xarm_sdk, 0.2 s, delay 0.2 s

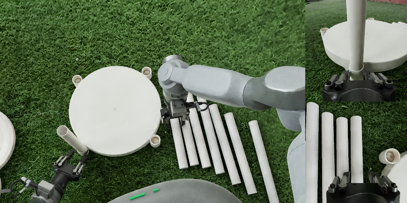R 399 -147 22, -24 2 -97, 10 99 0, 43. L 402 176 25, 66 -53 -53, -62 -78 0, 35. Camera 119 8 1248, 30 -8 -95, -26 -96 0
right.set_servo_cartesian([399.2, -147.2, 21.8, -180.0, -13.7, 174.0])
right.set_gripper_position(378)
left.set_servo_cartesian([402.4, 175.8, 25.1, -180.0, -58.3, -38.7])
left.set_gripper_position(307)

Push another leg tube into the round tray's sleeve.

right.set_servo_cartesian([398.9, -148.2, 14.9, -180.0, -13.6, 174.3])
right.set_gripper_position(0)
left.set_servo_cartesian([402.4, 175.8, 25.1, -180.0, -58.4, -38.7])
left.set_gripper_position(0)
